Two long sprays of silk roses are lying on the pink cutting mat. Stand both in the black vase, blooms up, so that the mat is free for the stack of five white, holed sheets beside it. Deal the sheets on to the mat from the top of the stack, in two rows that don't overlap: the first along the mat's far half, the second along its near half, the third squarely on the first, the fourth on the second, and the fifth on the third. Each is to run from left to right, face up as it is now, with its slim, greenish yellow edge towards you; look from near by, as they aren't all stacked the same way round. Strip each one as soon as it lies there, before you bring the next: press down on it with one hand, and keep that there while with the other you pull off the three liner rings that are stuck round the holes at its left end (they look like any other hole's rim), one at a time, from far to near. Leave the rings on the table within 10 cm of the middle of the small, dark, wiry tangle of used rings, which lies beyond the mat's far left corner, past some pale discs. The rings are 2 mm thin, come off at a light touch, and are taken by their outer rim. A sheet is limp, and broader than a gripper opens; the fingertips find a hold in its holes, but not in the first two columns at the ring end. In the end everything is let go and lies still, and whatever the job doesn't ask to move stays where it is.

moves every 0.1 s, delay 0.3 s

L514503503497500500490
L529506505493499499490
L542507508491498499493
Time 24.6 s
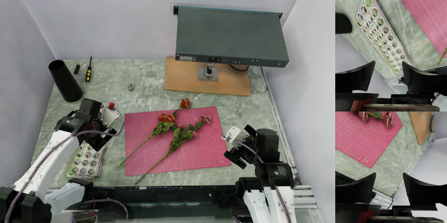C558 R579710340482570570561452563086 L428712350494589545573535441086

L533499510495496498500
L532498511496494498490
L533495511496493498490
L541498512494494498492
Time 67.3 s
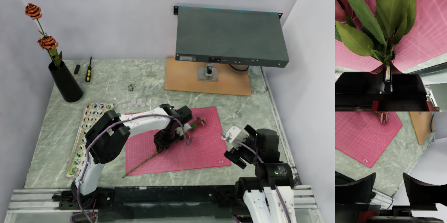C558 R579710340482570570561452563086 L497739346498600499566501425008

L497484501501501499493
L495469502502500499493
L486456504506498498493
L478444506509496497494
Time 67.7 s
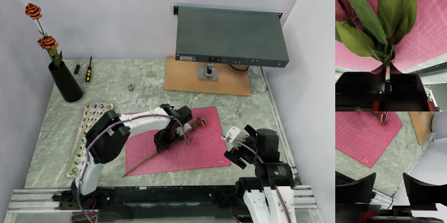C558 R579710340482570570561452563086 L497739346498600499566501425008

L467437510514493494495
L455439513518491493495
L441445515520487494500
L437449517522486495496
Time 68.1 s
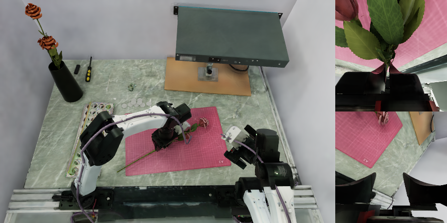C558 R579710340482570570561452563086 L495730346499600502565502424005

L438451519524486495496
L439451521525486495496
L441450523525486494496
L443449526526486494496
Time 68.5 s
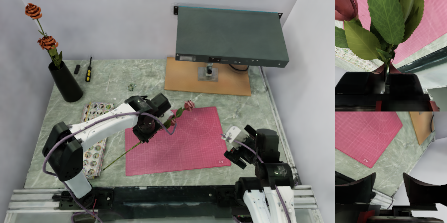C558 R579710340482570570561452563086 L478713348505598519574510433005

L446447529525486494496
L449447530525487495496
L452445534525487495496
L456439537526488494496
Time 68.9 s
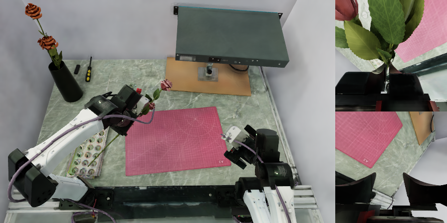C558 R579710340482570570561452563086 L459698353507591542583518448005

L458431541528488493496
L460425543530489492496
L461424542531490492496
L462424540531491492496
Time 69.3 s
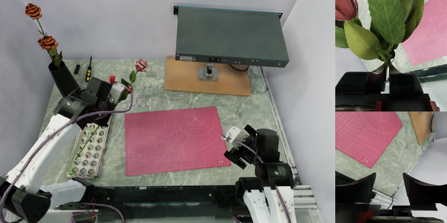C558 R579710340482570570561452563086 L441684360501580559591524467005

L462424541531491492496
L476439532525495494496
L476438534526495494496
L474439538525495494496
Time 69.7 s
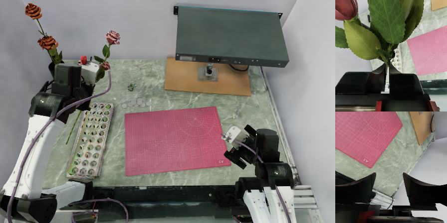C558 R579710340482570570561452563086 L428670369496568573595524483005

L465432545528492493496
L471440537525493495496
L473439538526494495496
L472437540527494495496
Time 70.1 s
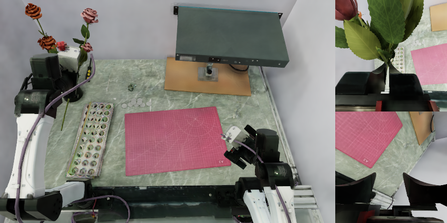C558 R579710340482570570561452563086 L419658376492556583598521495005

L463428548530492493496
L470438538526493494496
L471437537526493495496
L474437537526494495496
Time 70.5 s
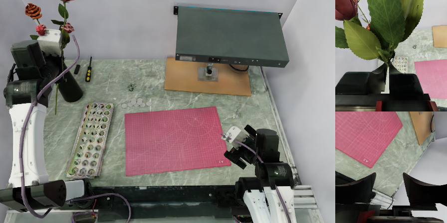C558 R579710340482570570561452563086 L408648386486543589598518506005

L467431543529492495496
L466437544528492495496
L472446539524493496496
L481453529521495497496
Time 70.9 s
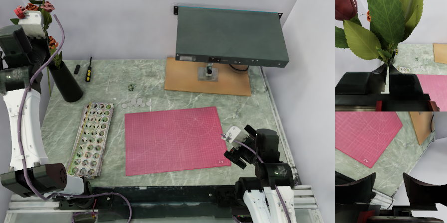C558 R579710340482570570561452563086 L399638397480531593598513516005

L485456523519496498496
L487459519518496499496
L487460518517496499496
L488464514516496499496
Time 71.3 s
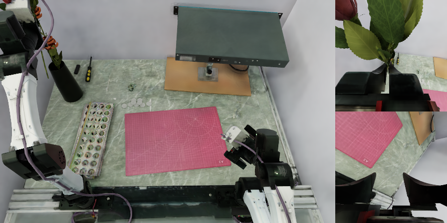C558 R579710340482570570561452563086 L392633409476521595597507523005

L489467512514496499496
L490467509514496500496
L490465509514496500496
L491467509513496500496
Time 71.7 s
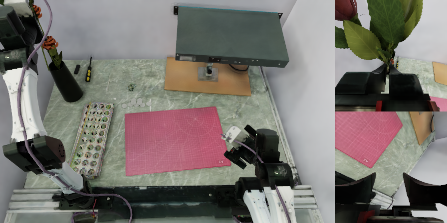C558 R579710340482570570561452563086 L390631415476517595597504524005

L492467507513497500496
L493468507513497500496
L493469507513497500496
L494468505513497500496
